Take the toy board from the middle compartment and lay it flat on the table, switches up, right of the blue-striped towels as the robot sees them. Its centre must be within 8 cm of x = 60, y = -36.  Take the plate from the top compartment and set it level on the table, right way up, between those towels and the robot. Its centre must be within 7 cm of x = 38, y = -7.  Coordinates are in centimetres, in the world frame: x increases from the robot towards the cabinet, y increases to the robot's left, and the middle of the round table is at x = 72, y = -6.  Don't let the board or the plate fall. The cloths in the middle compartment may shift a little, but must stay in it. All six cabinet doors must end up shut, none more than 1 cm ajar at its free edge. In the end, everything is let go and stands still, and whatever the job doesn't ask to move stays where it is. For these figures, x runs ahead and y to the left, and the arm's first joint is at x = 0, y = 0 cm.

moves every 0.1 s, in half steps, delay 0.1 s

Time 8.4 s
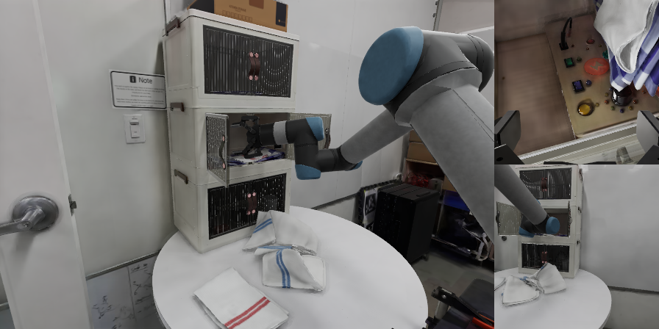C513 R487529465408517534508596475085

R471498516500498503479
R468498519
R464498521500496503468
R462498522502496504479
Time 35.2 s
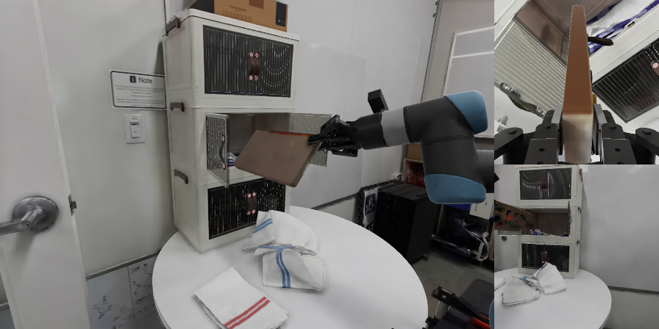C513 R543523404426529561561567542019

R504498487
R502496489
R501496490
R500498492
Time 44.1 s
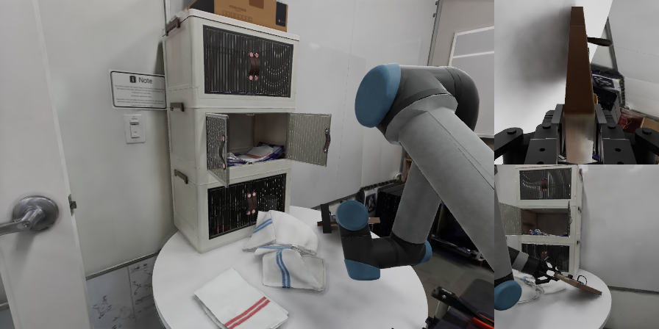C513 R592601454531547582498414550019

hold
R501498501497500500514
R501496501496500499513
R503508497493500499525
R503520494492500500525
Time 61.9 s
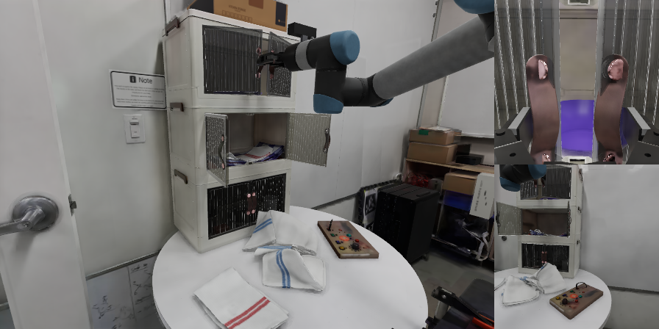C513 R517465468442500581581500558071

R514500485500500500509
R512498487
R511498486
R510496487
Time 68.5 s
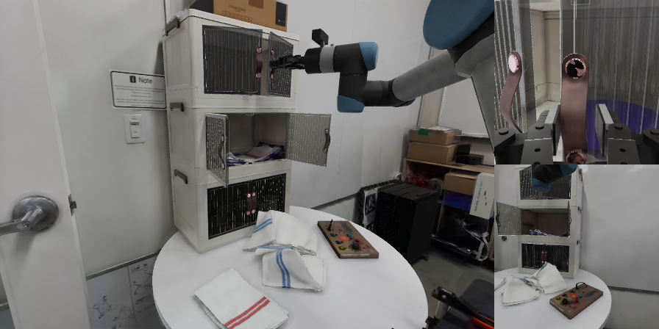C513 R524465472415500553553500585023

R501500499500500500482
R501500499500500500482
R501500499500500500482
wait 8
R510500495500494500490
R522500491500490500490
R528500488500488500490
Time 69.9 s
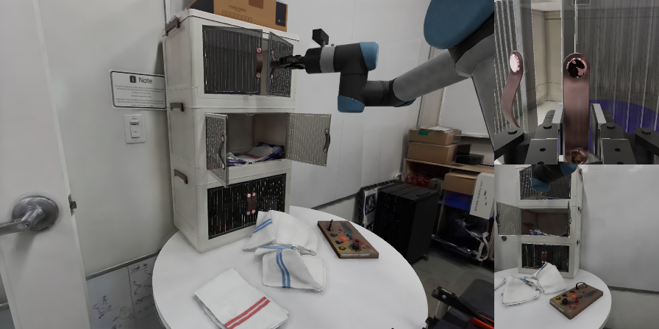C513 R524465472415500552552500585019

R535500486500486500490
R541500486500484500490
R541500486500486500490
R543500486500484500490
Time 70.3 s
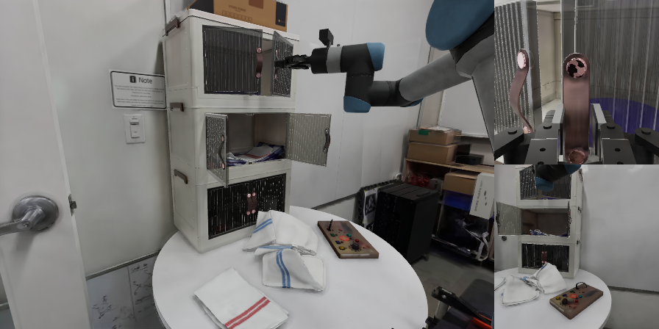C513 R528465470412500547547500588019

R546500489500484500490
R544500492500484500490
R545500493500484500490
R547500494500484500490
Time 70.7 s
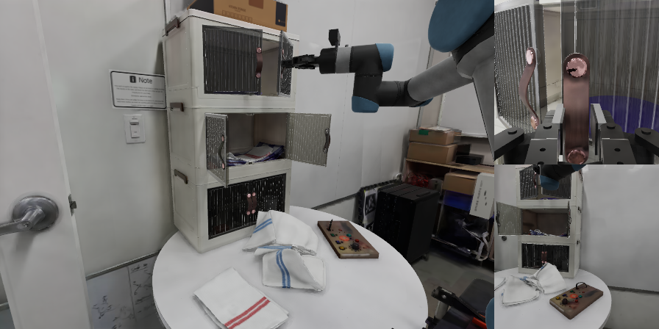C513 R533465468409500541541500591019

R545500496500486500490
R534500499500490500514
R524500501500494500514
R514500502500496500514
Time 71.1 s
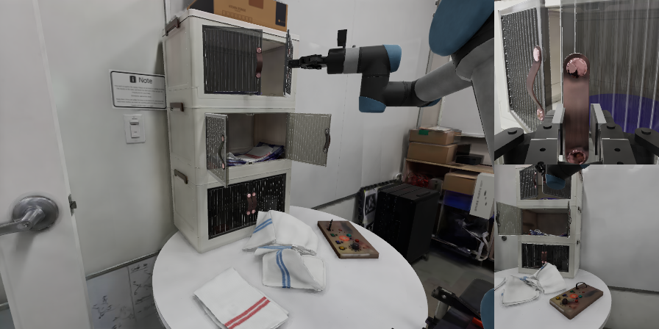C513 R538465467406500535535500594019

R507500504500498500514
R504500504500500500512
R502500504
R502500504
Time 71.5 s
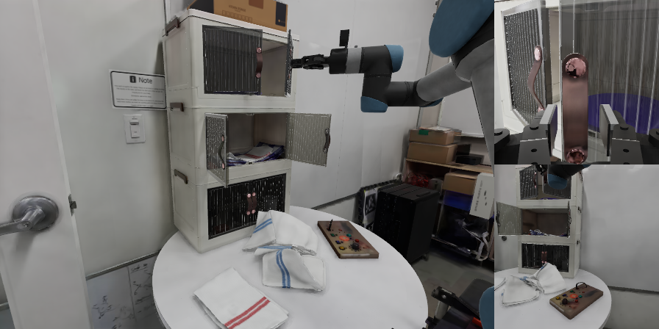C513 R539465467406500534534500594032

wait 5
R510500495
R522500491
R532500486499500501500
R539498482
R543496477497500503500
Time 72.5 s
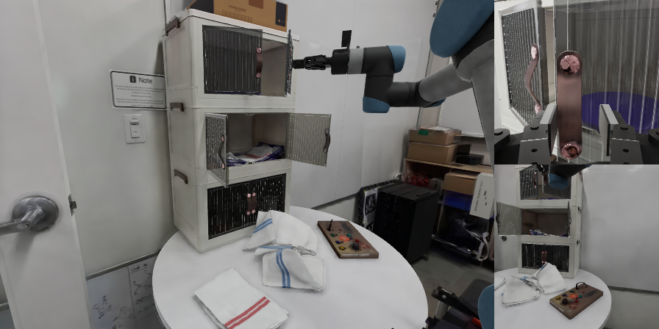C513 R541465467406500535535500594032

R545496476
R535496481
R519496482489508512500
R504496484481514523500
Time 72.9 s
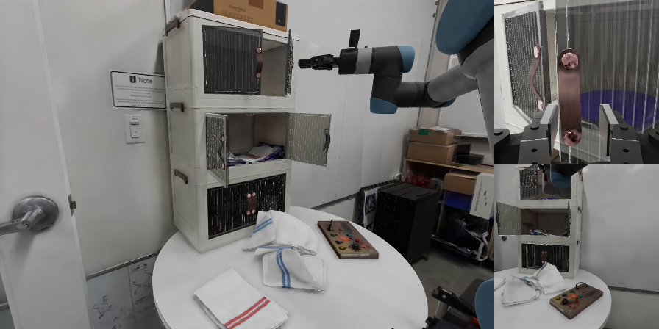C513 R546465465406499535535502594032

R491496483473520532495
R484494485467524538495
R478496485463524542492
R476496485462526544490
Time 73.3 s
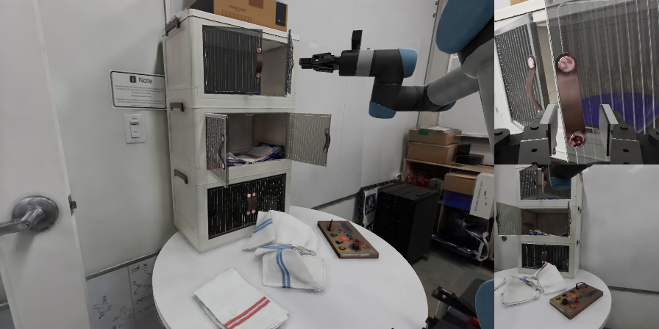C513 R546465464410493543541515590031

R474496484463526545493
R474496484463526545495
R475496482463526545495
R475496482462526544500
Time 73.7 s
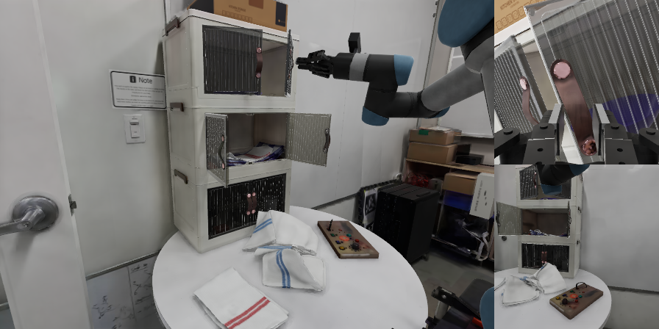C513 R544465463417485554546537580022

R475496482462526544495
R475496482462526544495
R475496482462528544494
R475496482462528544495
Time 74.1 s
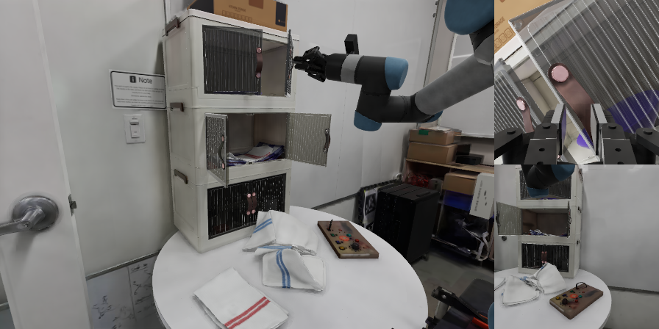C513 R541465462428481566546558567019

R475496482462528544495
R475498482462526544495
R477498484462526544494
R477500484462526544495
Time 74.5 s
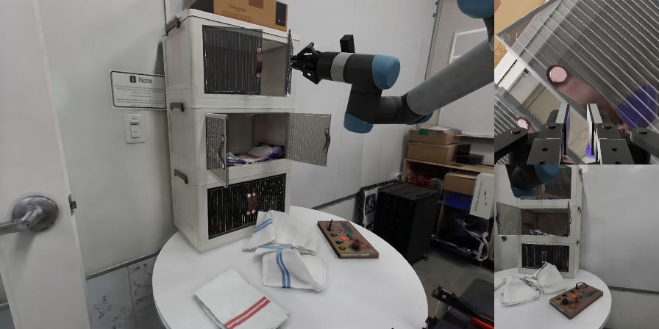C513 R538465461440480577541576551014

R477500484462528544494
R475500482462528544495
R475500482462528544495
R475500482462528544500
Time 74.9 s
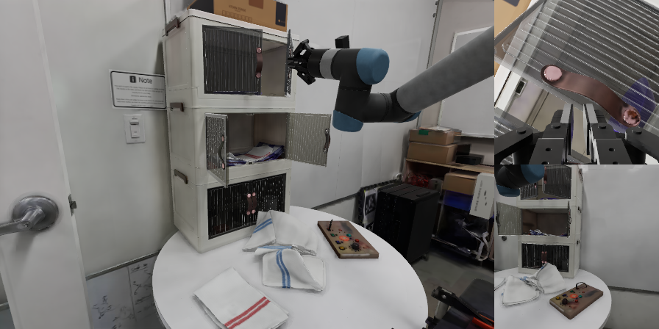C513 R536465460453484587531589534009

R475500482462526544494
R475500482462526544495
R475498482463526545494
R475496482463528545495
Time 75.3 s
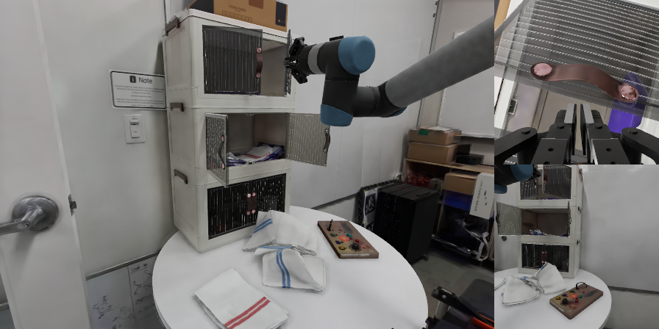C513 R533466459464490593518597517005

R479494496471520533500
R482494510481514523500
R484494523490508513500
R485494533496504507500
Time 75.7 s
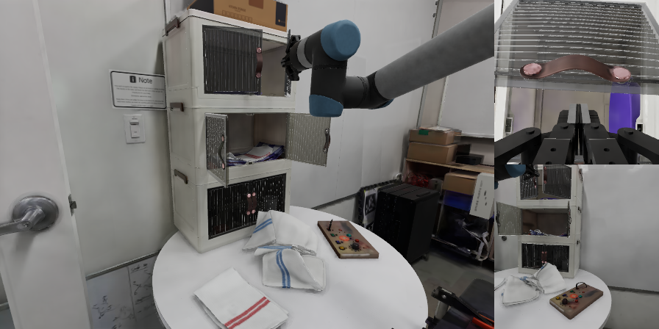C513 R531466458475499597502600502001

R486496539
R489498541
R490498543
R493500545
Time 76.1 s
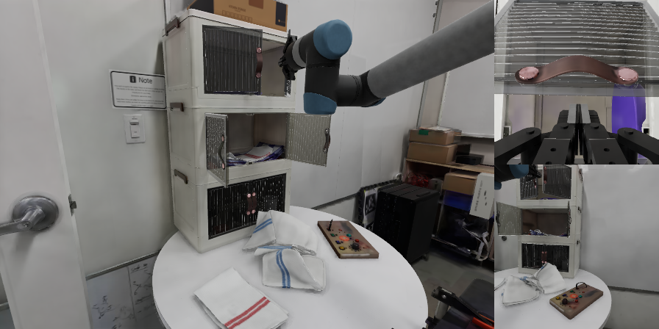C513 R529465462477500597500600500001

R496500543
R508500529
R520500516
R531500505
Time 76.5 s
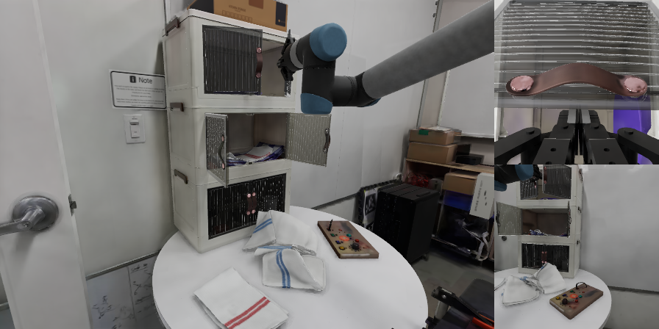C513 R529465468477500597500600500001

R540500499
R545498493
R546498492
R549496491
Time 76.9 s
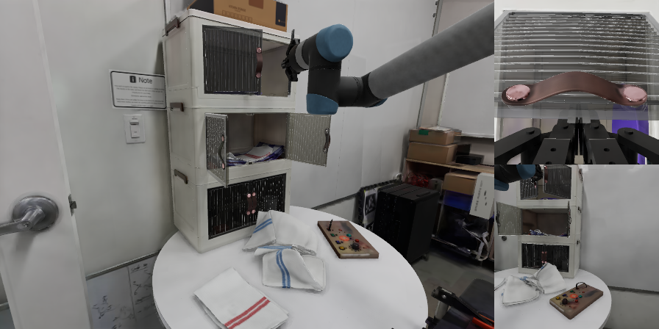C513 R533465469477500597500600500001

R548496490
R548496493
R548496496
R548496496
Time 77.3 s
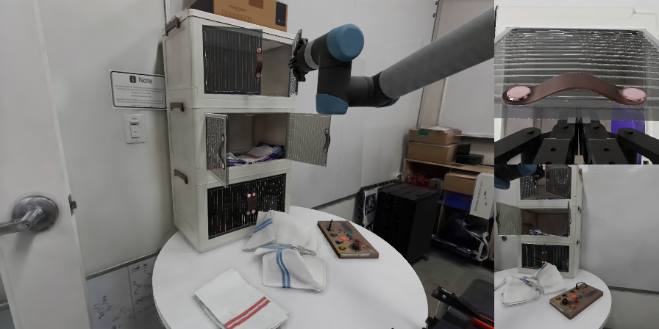C513 R539465468477500597500600500001

R548496499
R548496499
R548498501
R548498504
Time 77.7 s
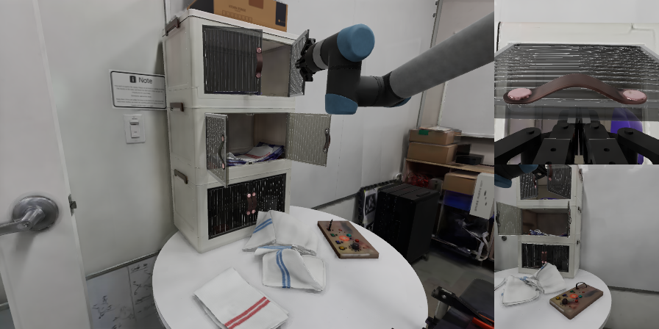C513 R545465468477500597500600500001

R548498504
R548496507
R545496504
R544496509
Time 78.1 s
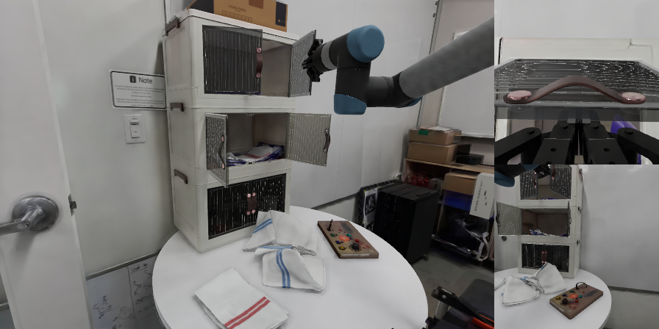C513 R551465470477500597500600500001

R543496510
R544496511
R544498514
R544498514
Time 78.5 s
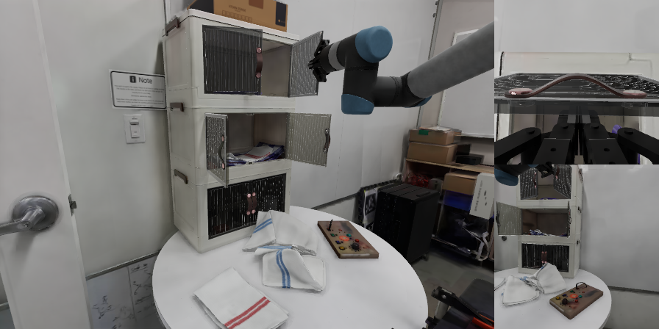C513 R556465471477500597500600500001

R541498514
R540498513
R530498509
R527498509
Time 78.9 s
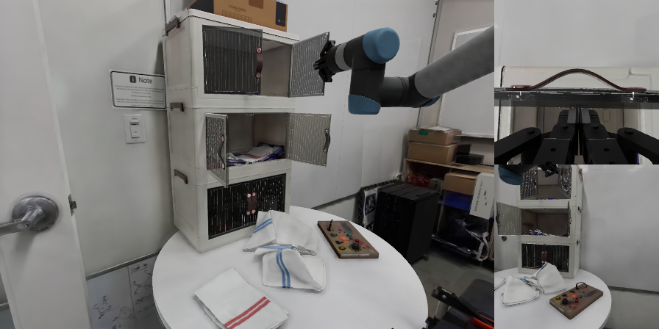C513 R562465473477500597500600500001

R523498511
R522498512
R520498511
R519498512
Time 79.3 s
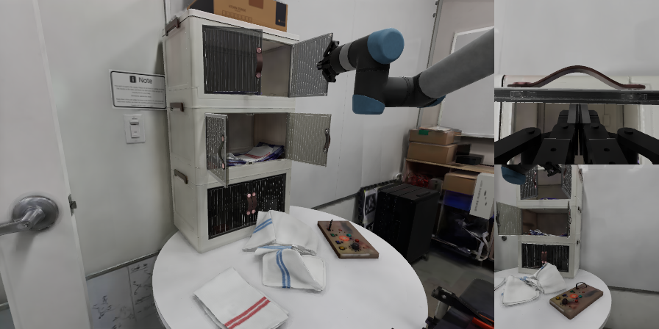C513 R565465475477500597500600500001

R517498511
R516498512
R514500511
R513500510
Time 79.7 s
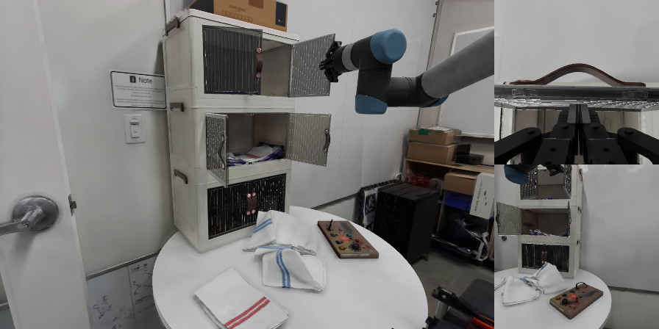C513 R567465476477500597500600500001

R512500508
R510500507
R509500505
R509500505
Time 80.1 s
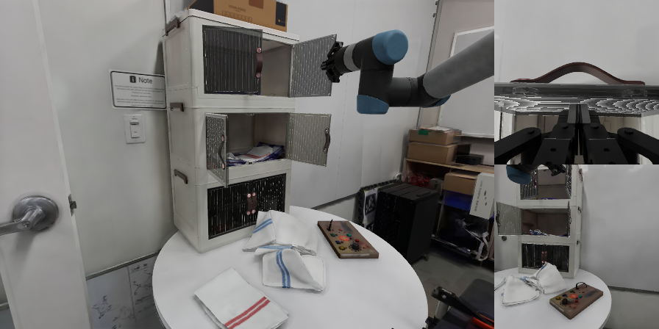C513 R569465477477500597500600500001

R506500505
R506500505
R506500505
R506500505
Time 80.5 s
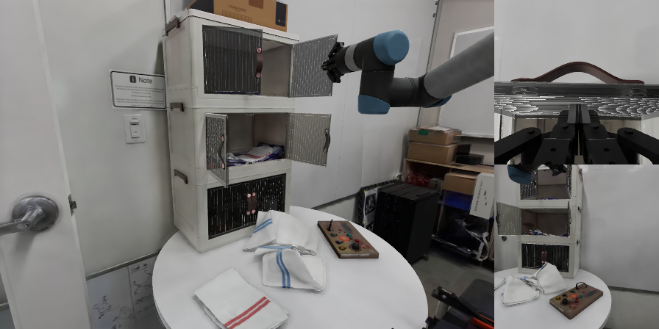C513 R570465478477500597500600500001

R506498505
R504498504
R504498504
R506500503
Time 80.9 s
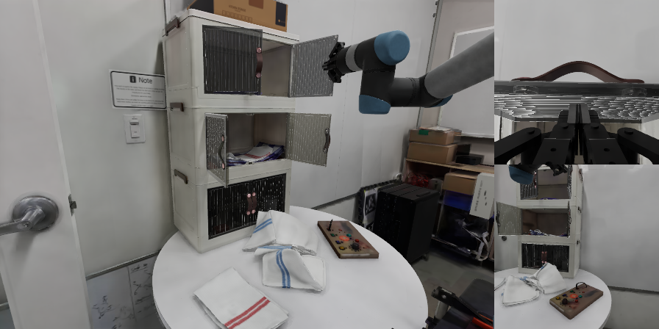C513 R571465479477500597500600500001

R506500503
R507500504
R504500504
hold
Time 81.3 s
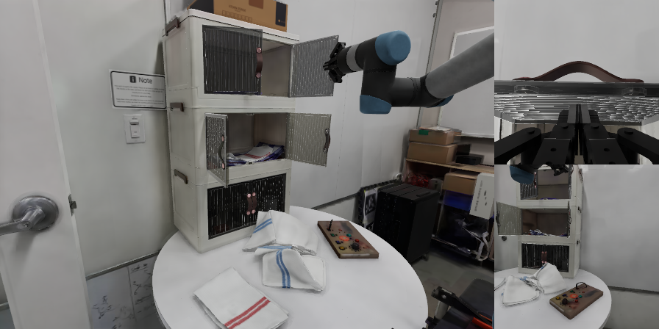C513 R571465479477500597500600500001

hold
hold
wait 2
R490500499500496500499
R466500501500486500499
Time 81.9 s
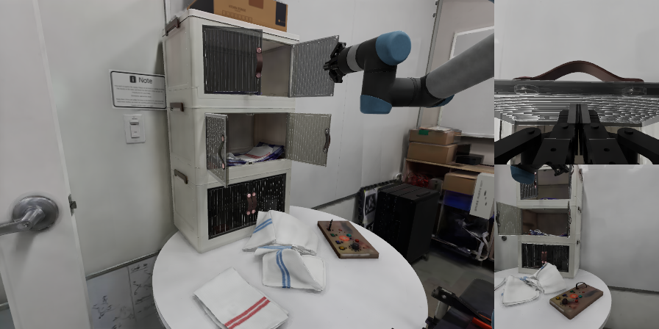C513 R572465480477500597500600500001

R431498501500472500499
R391498499500456500499
R354498492500440500499
R327498480500428500499
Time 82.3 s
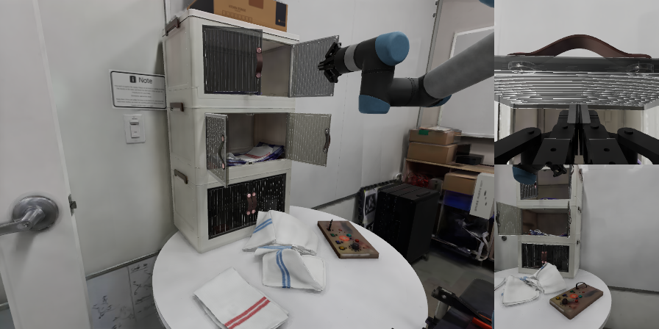C513 R565465480467500594500600500001

R312500463500420500499
R310500448500416500499
R321502436500416500499
R342502431500422500499
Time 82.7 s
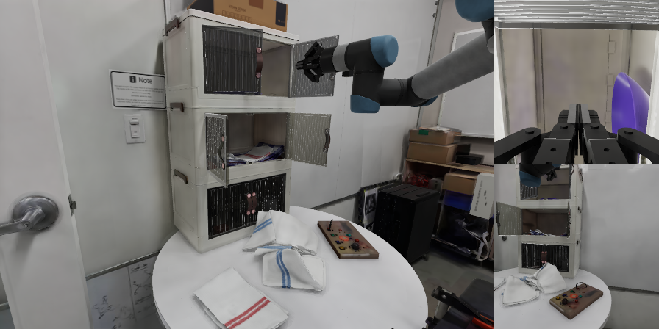C513 R543465477439500579500600500001

R371502433500434500499
R405502443500450500499
R438502461500468500499
R462502476500480500499
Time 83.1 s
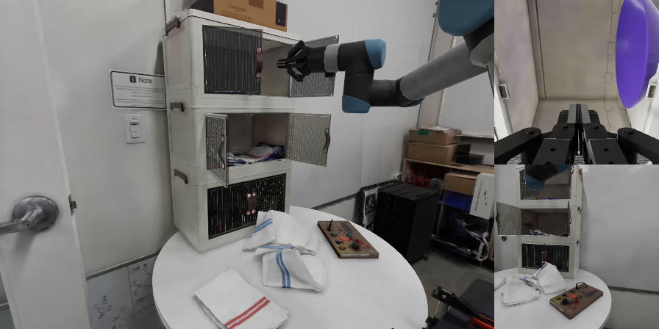C513 R527465469419500559500600500001

R480500486500490500499
R488500492
R493500496
R494500497
